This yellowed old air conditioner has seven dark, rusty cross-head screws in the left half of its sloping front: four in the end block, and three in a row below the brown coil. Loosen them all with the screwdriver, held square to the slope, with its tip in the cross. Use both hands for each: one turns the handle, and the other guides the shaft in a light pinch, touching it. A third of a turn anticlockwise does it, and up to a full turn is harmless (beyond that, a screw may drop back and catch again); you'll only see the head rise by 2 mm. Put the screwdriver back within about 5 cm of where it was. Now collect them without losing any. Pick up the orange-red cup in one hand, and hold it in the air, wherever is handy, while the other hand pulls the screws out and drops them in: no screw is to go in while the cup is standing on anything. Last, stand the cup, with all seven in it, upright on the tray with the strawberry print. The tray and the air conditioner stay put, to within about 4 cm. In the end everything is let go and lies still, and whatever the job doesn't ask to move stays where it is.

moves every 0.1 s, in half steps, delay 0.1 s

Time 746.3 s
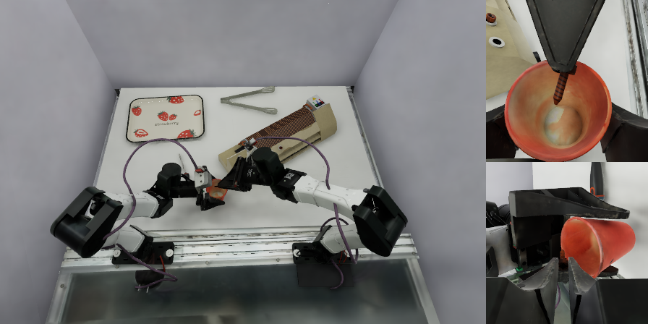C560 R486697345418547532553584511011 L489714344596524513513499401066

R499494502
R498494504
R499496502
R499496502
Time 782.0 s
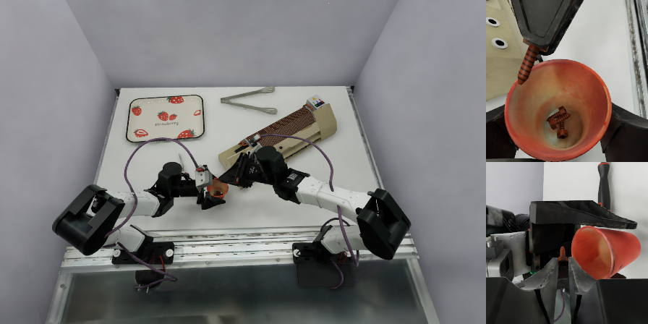C560 R487693348417541538549586513011 L490714345596524513514499401066

R502526477490490493490
R501518483492494494490
R502508490495496497490
hold
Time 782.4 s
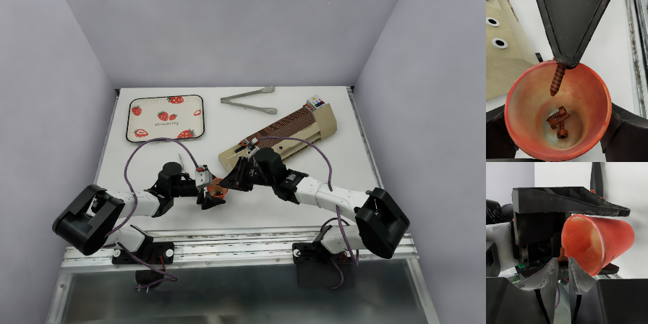C560 R487696345418546533552585511011 L490714345596524513514499401066

R499494502
R498494504
R497494505
R499494506
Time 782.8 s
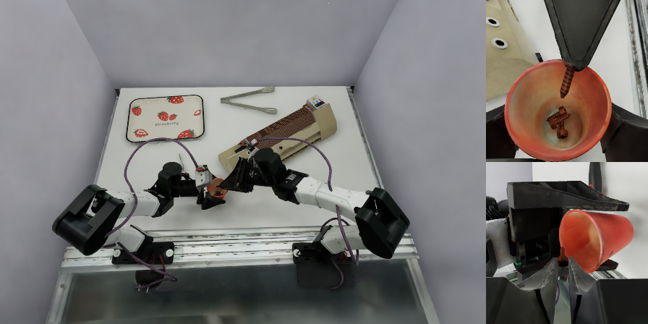C560 R487697344418547531552585511011 L490714345596524513514499401066

R499494506
R499494506
R497494505
R497494505
R497494505
R499494506
R498494504
R498494504
R498494504
R498494504
R499496502
hold
R499496502502500501514
R499498502502500501512
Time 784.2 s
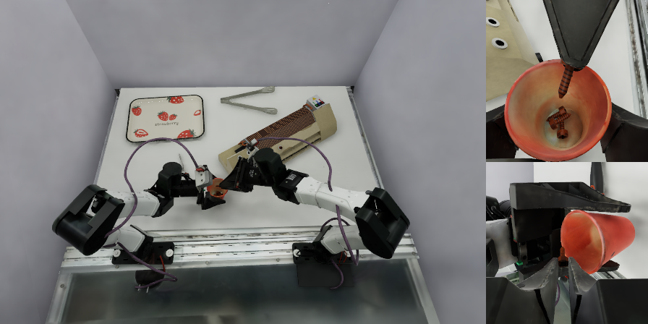C560 R487696344417546532552585511011 L490714345596524513514499401066

R500498500500500500510
hold
hold
hold
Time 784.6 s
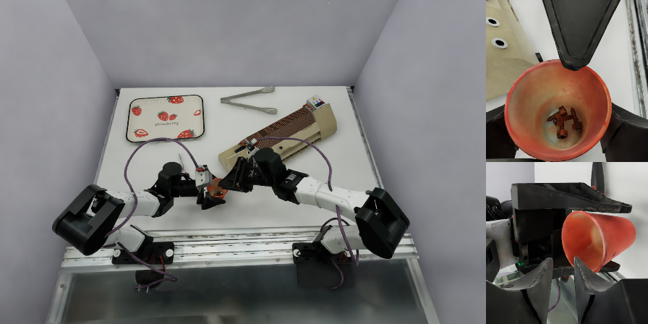C560 R487696345417546532552585511022 L490714345596524513514499401066

R507504510503506495512
R512506517504512491512
R540508547522528477509
R565508574536540464500 L501502498
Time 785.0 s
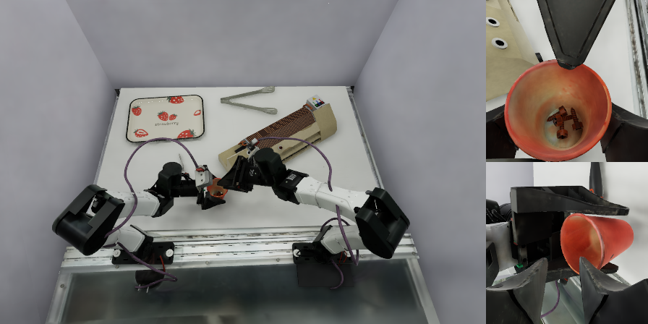C560 R487697346419547535553584511033 L490714345596524513514499401066

R596504588548540449500 L502502501
R615500590554534441500
R630516582542522433500 L504498502
R635536569529510428500 L505494503
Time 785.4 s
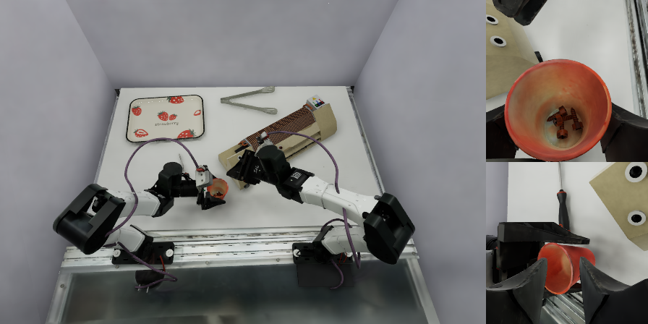C560 R498696357435551557570570517034 L490715345596524513514499401066

R639558557510500425500 L505494504
R639568547498494424500 L505494503
R622560552493498439500 L505494503
R599552557490502456500 L505494503
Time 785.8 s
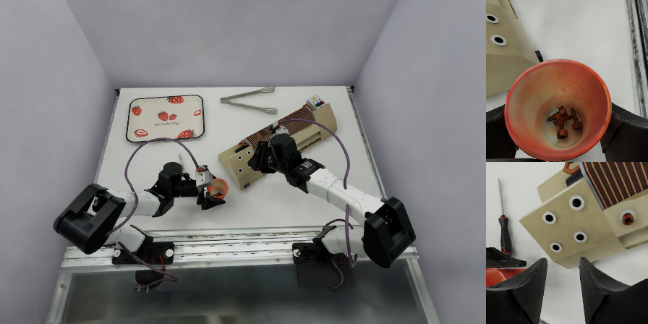C560 R517701369456562565588544519034 L490715345596524514514499401066

R562534557495508478500 L505492503
R531518561502512496500 L505492503
R508518541501508503500 L504494502
R497518530501504503500 L502496501
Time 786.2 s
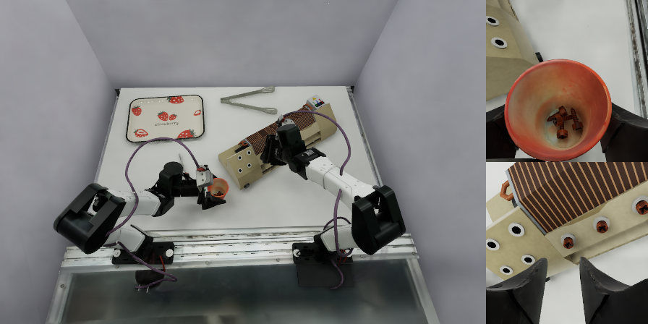C560 R527707379467568565594533512034 L490715345596524513514499401066

R493518519
R494518513497502501500
R497516505
R500518500494502499500
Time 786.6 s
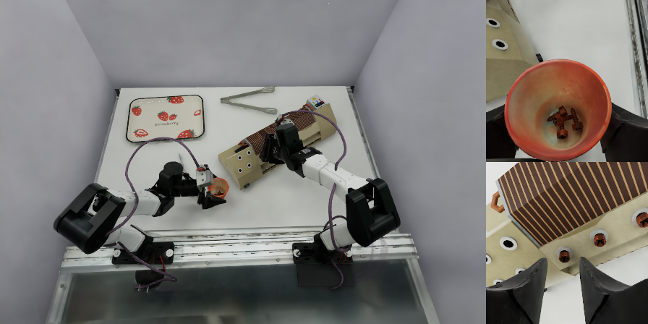C560 R526710381468569565594533512034 L490714345596524514514499401066

R501512498
R501510498
R501506498
R501504498
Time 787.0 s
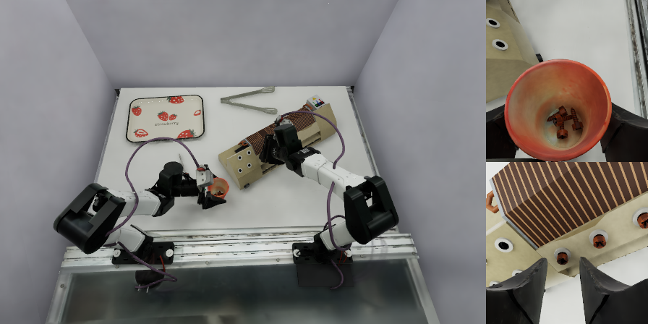C560 R526711381468570565594532511034 L490714345596524514514499401066

R501504498
R501504498
R501504498
hold
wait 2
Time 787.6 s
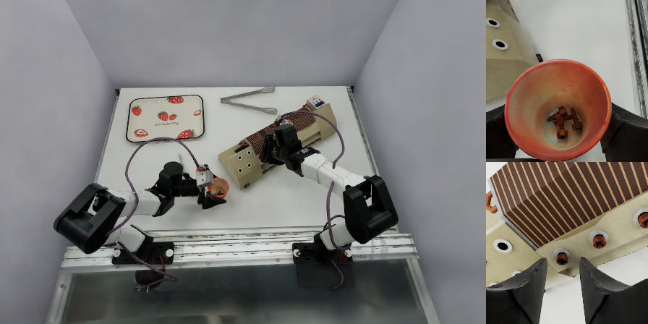C560 R526711381469570564594533511034 L490714345596524514514499401066

hold
hold
R502502496
hold
hold
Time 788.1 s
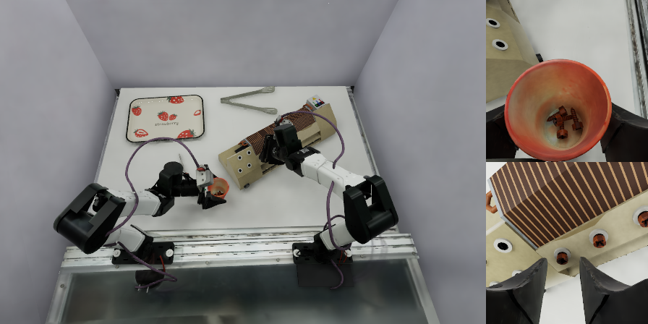C560 R526712381469570564594533510034 L490714345596524514514499401066

R499504502
R497508503
R497508503
R497504503
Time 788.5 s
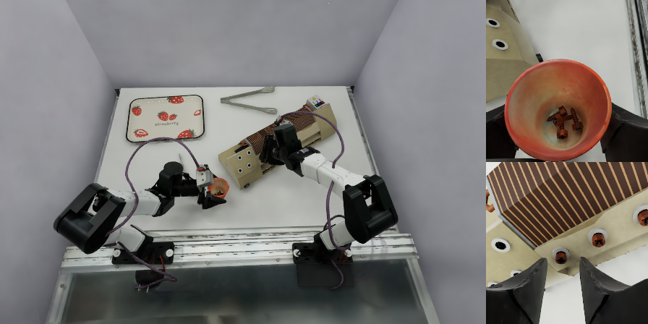C560 R526712381469571563594532510034 L490714345596524514514499401066

R497500503
R497498503
R497498503
R497498503
R497498503
R498498504
hold
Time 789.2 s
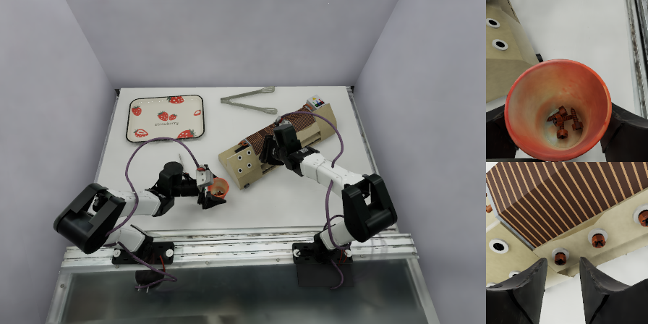C560 R526713381469571563594533510034 L490714345596524514514499401066

hold
hold
R501504498
R502504496
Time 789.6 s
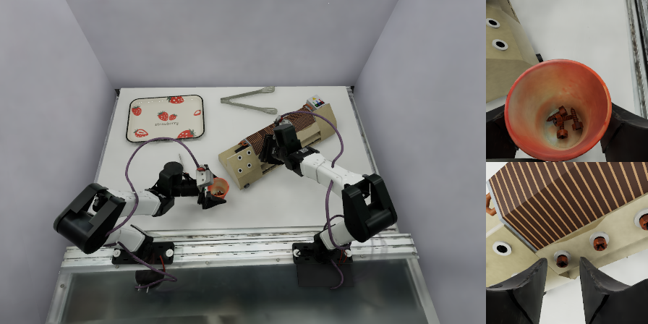C560 R526712382469570564594533510034 L490714345596524514514499401066

R502506496
R502504496
R503506497
R503504497
R503506497
R502504496
R502504496
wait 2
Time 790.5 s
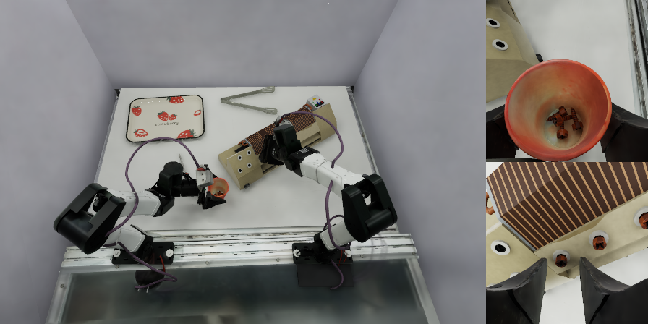C560 R526713381469570564594533510034 L490714345596524514514499401066

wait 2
R497500501500500500493
R497500501500500500493
R497500501500500500488
R497500501500500500492
R497500501500500500495
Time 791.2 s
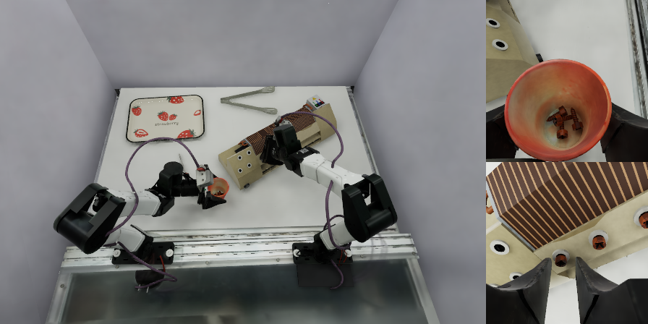C560 R526713381469570564594533510023 L490714345596524514514499401066

hold
hold
hold
R497500501500500500480
R497498501502500501480
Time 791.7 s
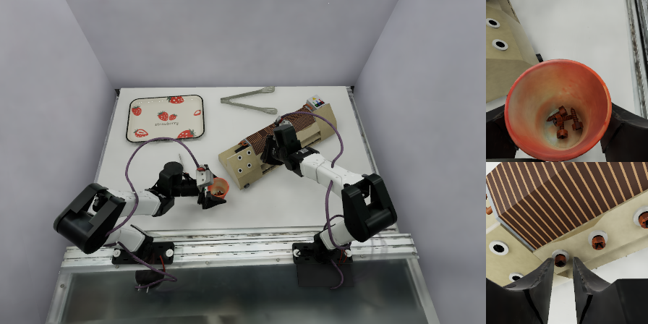C560 R526713381469570564594533510020 L490714345596524514514499401066

R499498502501500498488
R502500501501500498489
R502500501501500498489
R502500501501500498489
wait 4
R506502492497500497490
R513504482494500495490
R518496471490498493490
R526490459488498492490
R525476461492500494490
R522466466495500496490
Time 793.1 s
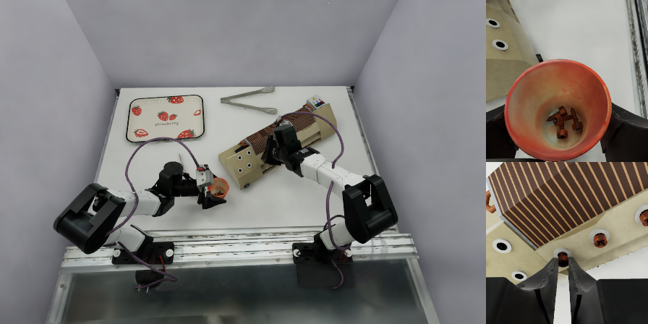C560 R526711381469570564594533509011 L490714345596524514514499401066

R517470477499498497490
R509470491502498501490
R504474500
R502476501
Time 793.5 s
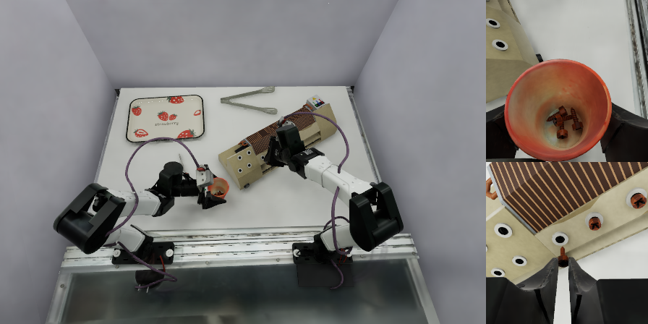C560 R528709378470572563594532509011 L490714345596524514514499401066

R502476501
R500476500
R498474499
R496474498505498504490
R472466485500498520490
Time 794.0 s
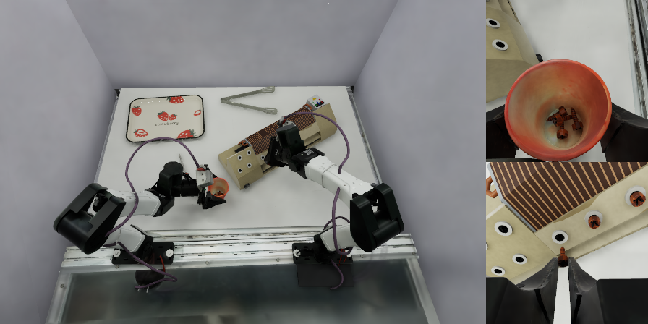C560 R528709377470572563594532509011 L490714345596524514514499401066

R448460469496498533490
R410440438491492553490
R377424413489486567490
R355412389485476581490
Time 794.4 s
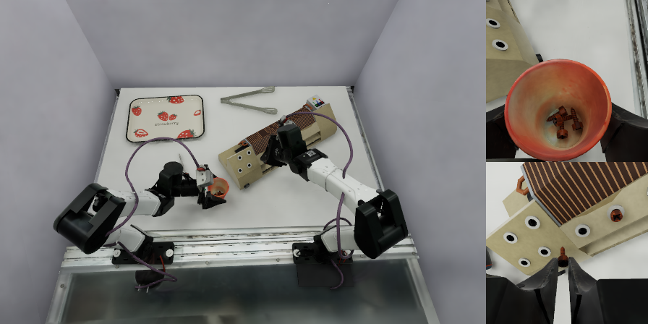C560 R524704375463568563591542508011 L490714345596524514514499401066

R348410381479470587490
R348414386472466589490
R345414391468462589490
R376462412471466564490
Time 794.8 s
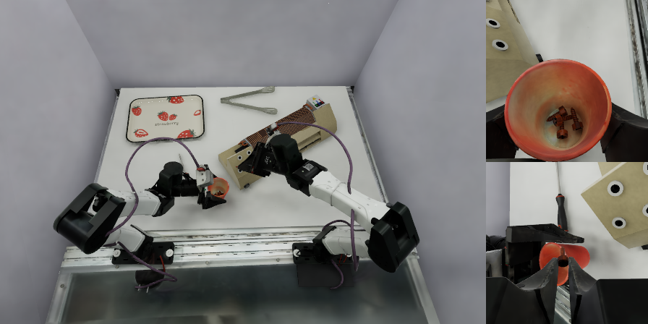C560 R503690359432552552567572515011 L490714345596524514514499401066

R406508432476472537490
R453556458481482507490
R486582474486490487490
R501560483492494488490
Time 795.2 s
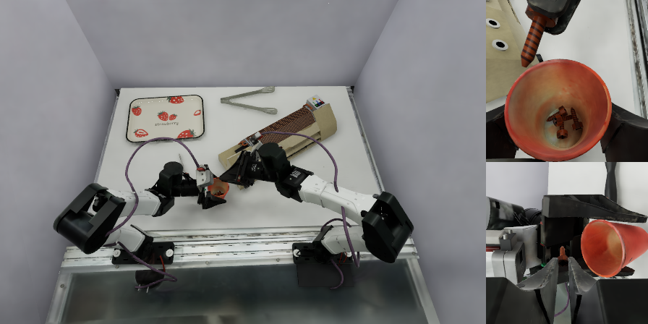C560 R487689347416541536548587513011 L490714345596524514514499401066

R501538487497496492490
R501528487498496495490
R500526487500496496490
R500526487500496496490
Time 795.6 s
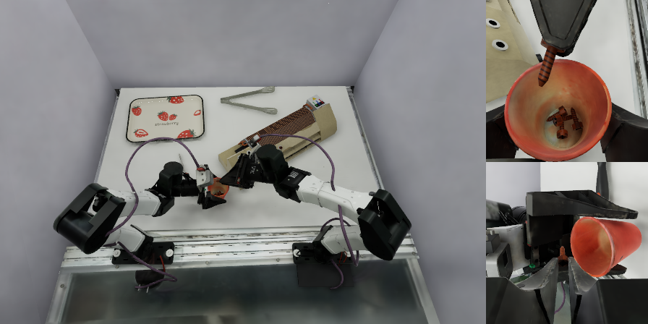C560 R487693347417544534550586511011 L490714345596524514514499401066

R499524488500496496490
R499518493
R498508499
hold
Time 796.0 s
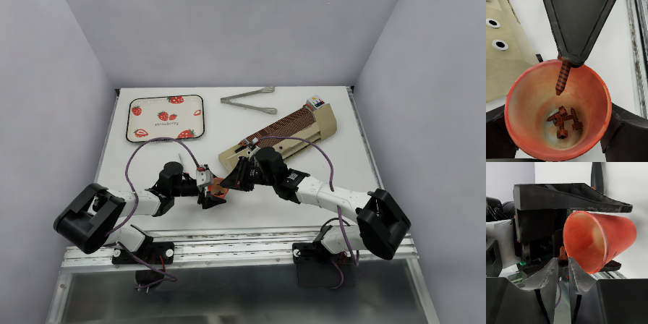C560 R488696345417546532552585511011 L490714345596524514514499401066

hold
hold
hold
hold
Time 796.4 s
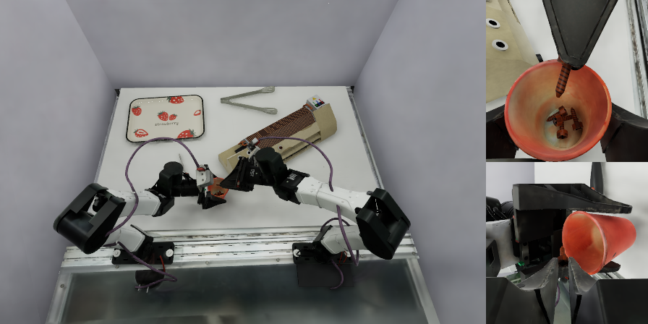C560 R487696345417546533552585512011 L490714345596524514514499401066

hold
hold
R500502500498500499514
R500502500498500499511
R500500500498500499510
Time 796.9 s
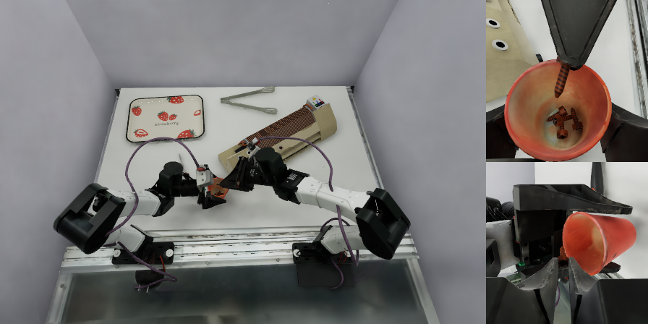C560 R487696345417546533551585512011 L490714345596524514514499401066

hold
hold
hold
R511514494501496489512 L501498498501502498490
